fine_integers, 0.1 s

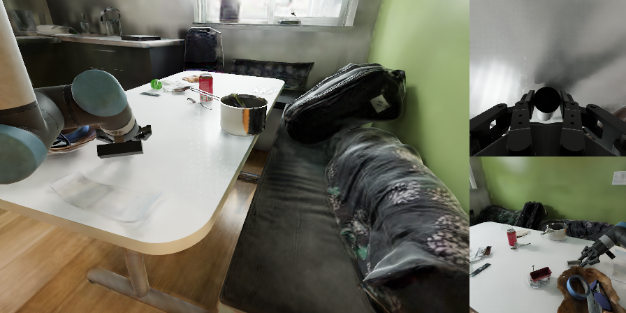R 460 113 25, 38 62 -68, -85 52 -1, 32. Camera 200 -498 330, 67 55 -50, 65 -76 4
46002,11306,2454,-11693,20681,4981,3191

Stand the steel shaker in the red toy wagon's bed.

46816,10501,2432,-10311,21118,4550,17
